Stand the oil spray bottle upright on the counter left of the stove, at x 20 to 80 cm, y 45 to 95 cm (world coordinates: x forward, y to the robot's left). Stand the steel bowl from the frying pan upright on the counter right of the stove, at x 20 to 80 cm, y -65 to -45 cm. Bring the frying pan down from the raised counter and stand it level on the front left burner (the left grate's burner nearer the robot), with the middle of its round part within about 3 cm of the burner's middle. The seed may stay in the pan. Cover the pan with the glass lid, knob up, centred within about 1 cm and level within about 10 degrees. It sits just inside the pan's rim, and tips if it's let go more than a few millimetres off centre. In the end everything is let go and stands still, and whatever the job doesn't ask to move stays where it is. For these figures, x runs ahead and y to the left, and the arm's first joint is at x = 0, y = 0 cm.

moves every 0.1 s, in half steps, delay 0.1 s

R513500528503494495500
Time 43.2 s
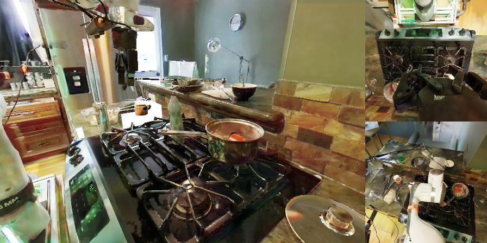C520 R452527398494599488442506581087e370448325

R527500555510490490500
R527500555510490490500
R533500569511486488500
R539496579513484487500
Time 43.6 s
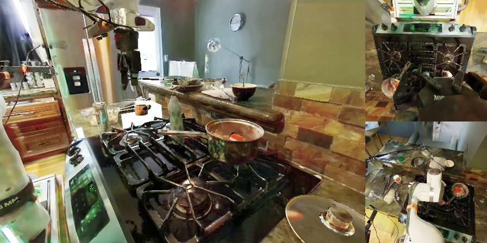C520 R455528404499600492440506579087e372447326

R545494590514482486500
R547494596514480486494
R550496599514478486494
R551496597514478486500
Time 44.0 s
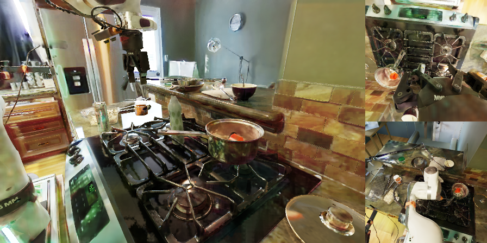C520 R460528415506600499434505575083e375447329

R551496597514480486500
R554494598514480486500
R553494596514480486500
R554494598517478486500
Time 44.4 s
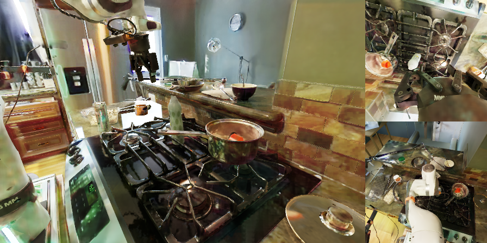C520 R466528429512599508428503570081e380445333

R554494598517478486500
R551494597517478486500
R550494599517478486495
R550494602518478488495
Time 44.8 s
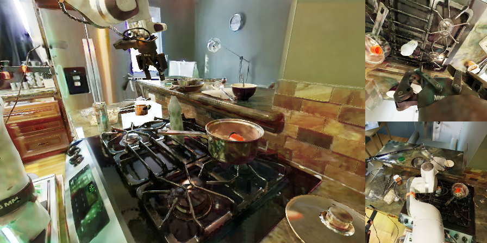C520 R473528443519596520421502562080e387445339

R550496602518478488500
R551496603520478489500
R549496604521478491500
R548494606519480492500
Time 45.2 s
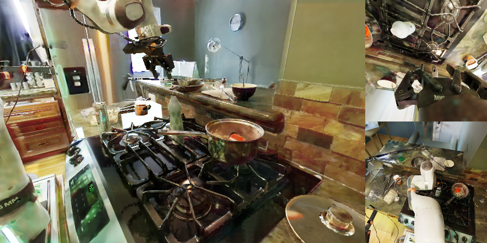C520 R480528457523592531416503554076e394446345

R548494606521480494500
R549494607522478492500
R547494601522478492500
R538494578516484495500
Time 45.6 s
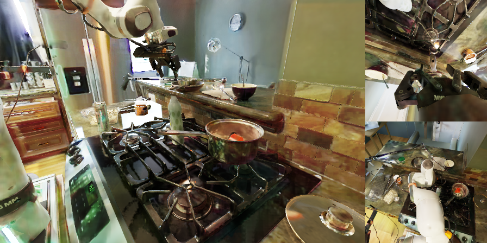C520 R486528470523588542411501546076e400447351

R533494569515486496494
R529492564513488497494
R527490561513488497500
R524490555512490495500
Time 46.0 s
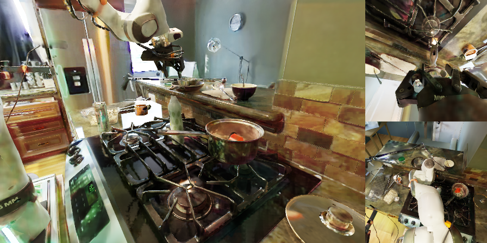C520 R489529476522586547409501542070e405449355

R521492548510490497500
R517492540510492497500
R515490537509492498500
R514490535509494498500
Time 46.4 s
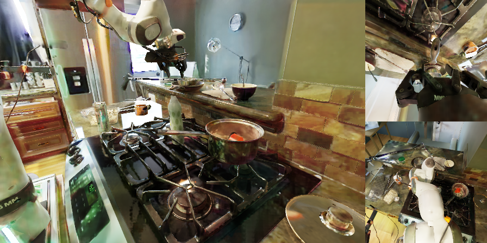C520 R491529481521584551408500538070e408450358

R514490535509494498500
R516490536509494498500
R514492530507494496500
R512492524506494498500
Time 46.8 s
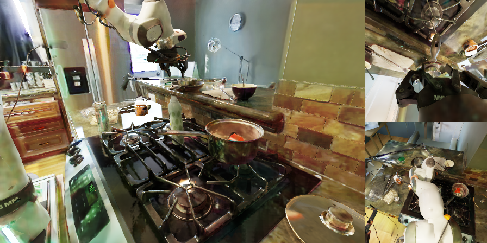C520 R492528484521583552407500537070e409451359

R509492521506496498500
R508492516504496499500
R507490515
R507490515
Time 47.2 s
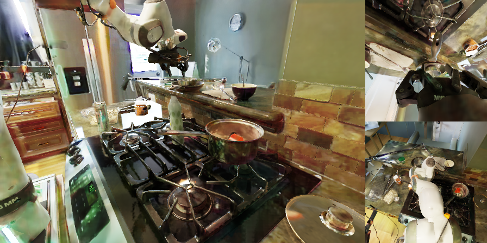C520 R493528485520582553407500536070e410451360

R507492512
R506496508
R505500503
hold
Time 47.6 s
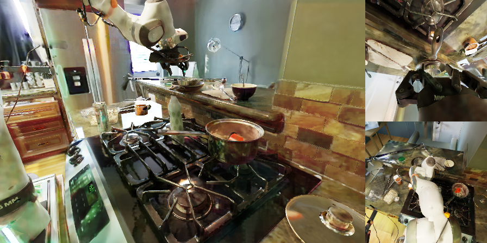C520 R494527487520581555406500535070e411452361

hold
hold
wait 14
R500510503506500498500
R499522508512500495500
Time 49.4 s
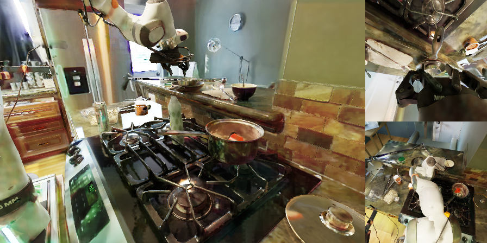C520 R494527487520581555406500535070e411452361

R500552516519500492494
R501580523525500490494
R502594524527500488500
R506602523518500490500
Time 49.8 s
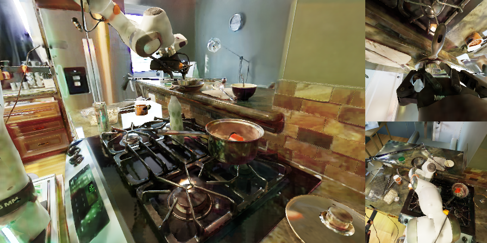C520 R494534491523571566406498535064e414454363

R511598522512498493500
R511566520506498495500
R510536515505498496460
R507510515503498497460
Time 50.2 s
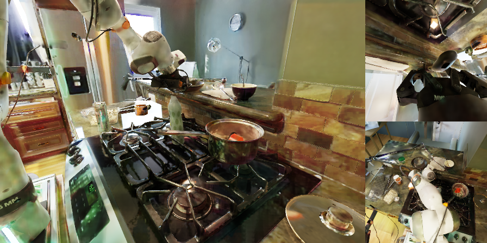C520 R494547492525568569406499535062e420457367

R504496515503498497460
R501494514502498499460
R502496512502500499460
R500500510502500499467
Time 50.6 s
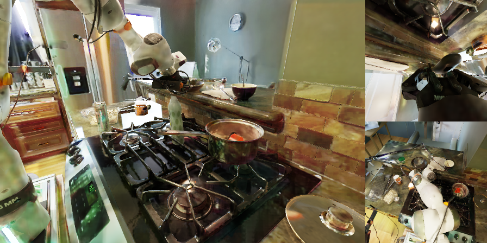C520 R495547493525567569406500535030e421458367

R502500509502500499470
R502500509500500500470
R502500506500500500470
R501500504
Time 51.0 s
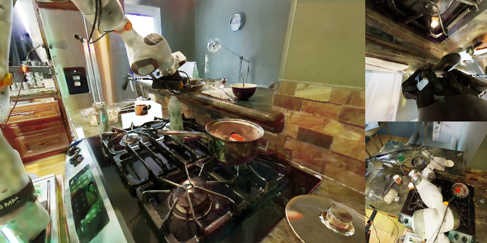C520 R495547493525567570406500535030e421458367

hold
hold
hold
R502488496
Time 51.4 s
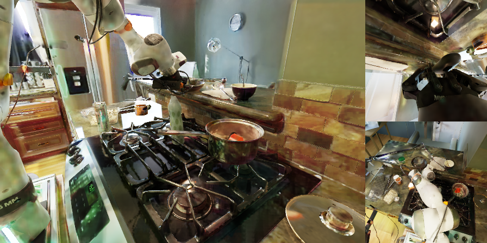C520 R495547494526567570406500535030e422458368

R502476493
R501454489
R502430483
R502412480
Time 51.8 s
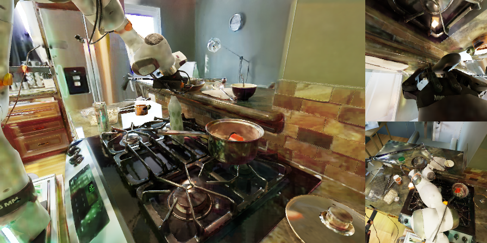C520 R496546494525568569406500534030e420458368

R498396478
R493408482
R490430485
R490452488
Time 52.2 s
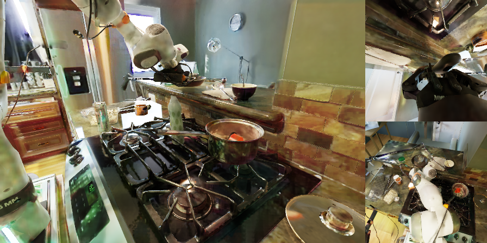C520 R497538493525567570406500534030e418456366

R490466488
R491472486
R493472488
R493472488
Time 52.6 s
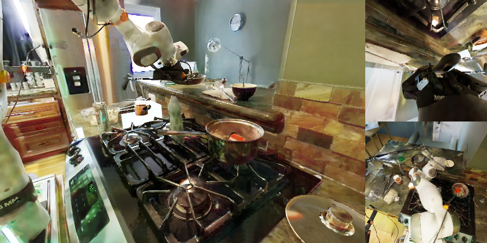C520 R497536493525567570406500534030e416455365

R493478488
R494488489
R495498491
R499506496
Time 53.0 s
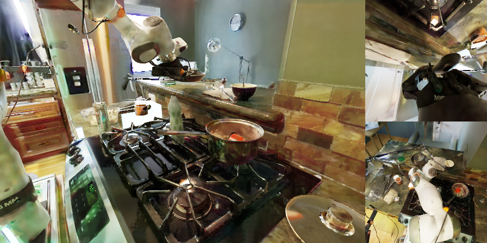C520 R496532491525567570406500535030e414454363

R503508497
R506504501
R505500503
R507498505
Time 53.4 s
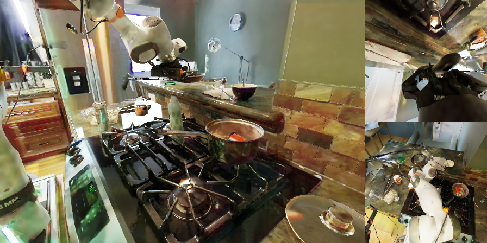C520 R495533490525568569406500535030e414453363

R505498506
R502498506
R502498506
R502498506
R490496498500502500490
R478492489500506500490
R456486471496512501490
R434480454494518502490
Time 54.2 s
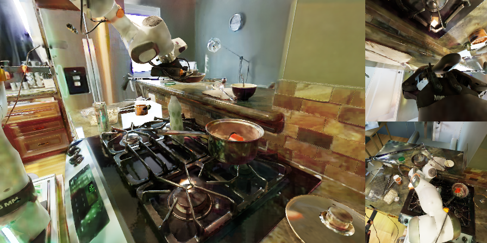C520 R494533490526568568407499536030e412452362

R421476438491522502490
R412476424493524501490
R412478417494526502490
R413482413496528501490
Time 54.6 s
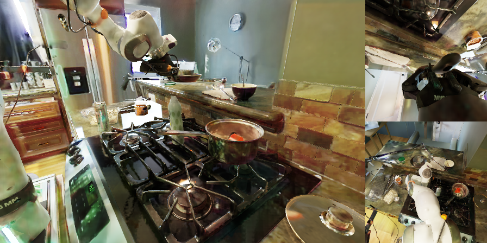C520 R485530486530572563410499543030e405449358

R415490412497528500490
R413498413498528501490
R416502413498526501490
R417508415500526500490
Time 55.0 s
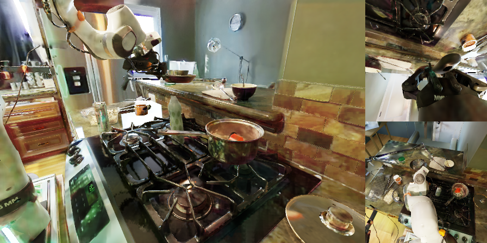C520 R471529476537574557417499555030e393446349

R421512413499528498490
R423516413499528496490
R426520413499528496490
R432522414501528494490
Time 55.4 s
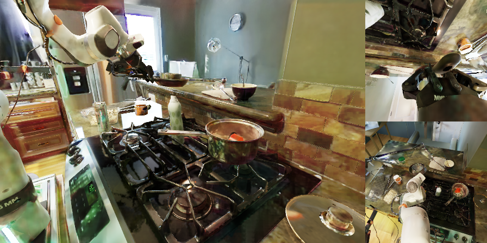C520 R459532469541574553423498564030e381446343

R436524415501528492490
R439522416501530492490
R440522414502530490490
R443518418502530490490
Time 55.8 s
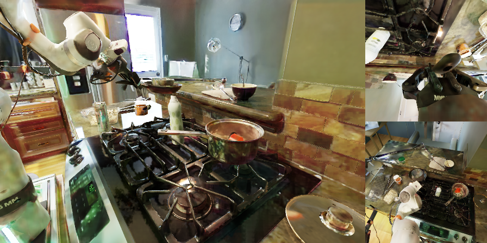C520 R445539460547575546432498573030e365449338

R446516418504530489490
R444516419504530489490
R443514420504530489490
R439512423505530491490
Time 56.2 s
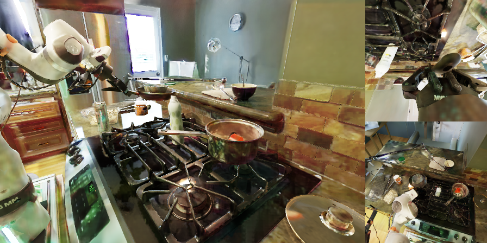C520 R436544452553575540440500580030e353454333

R441510424507530489490
R442510426507528489490
R443510428507528489490
R445512426507528489490
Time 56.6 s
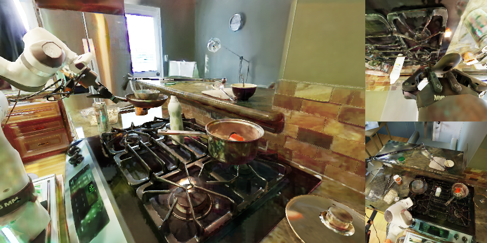C520 R423550442560574532452501588030e341463322

R446512431508528491490
R447516432508528491490
R448520434508526491490
R451524437505526491490
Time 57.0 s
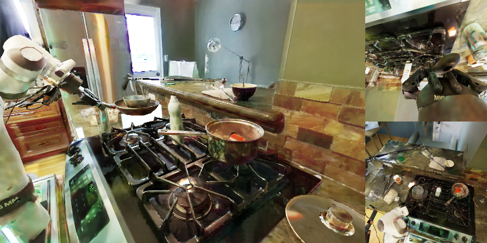C520 R412556434565572525464501593030e336470313

R464540447505520491490
R475556456505516493490
R486562465505514493490
R501560473505512496490
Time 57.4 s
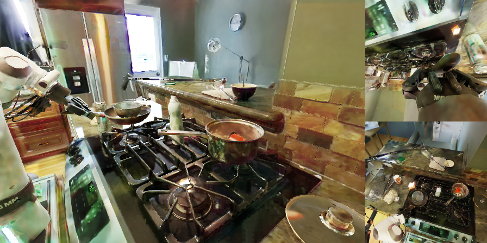C520 R404564428569570520471501596030e333475308

R510554484503508497490
R515546493
R517540499
R516536500
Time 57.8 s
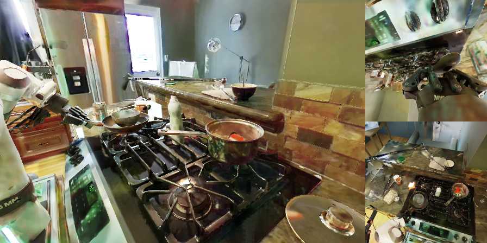C520 R404571426571568519473501596030e331476310

R513532500
R512522498
R512512498
R509508495500502503530
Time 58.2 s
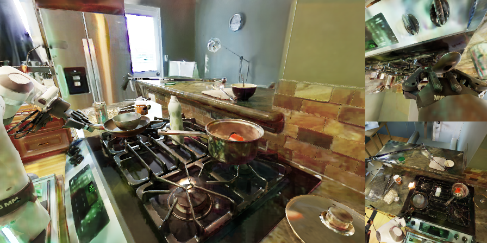C520 R404575426571568519474500597030e330476314

R511508494500500503530
R511508494500500503530
R511508494500502503523
R509508492498502501515
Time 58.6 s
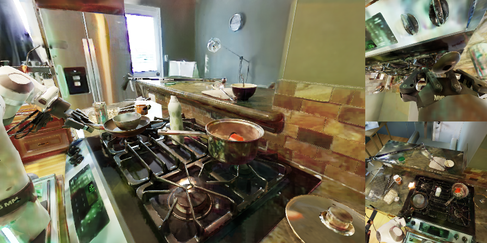C520 R405575426571568520474499597054e329476314

R506508492498500501506
R503506495
R502504496
hold
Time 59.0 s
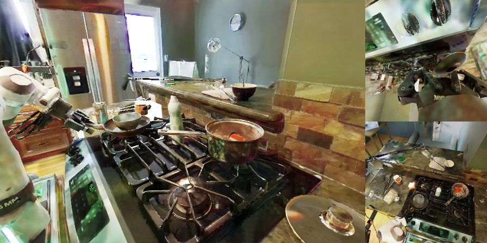C520 R406576426571568519475499597060e329476315

hold
hold
hold
hold
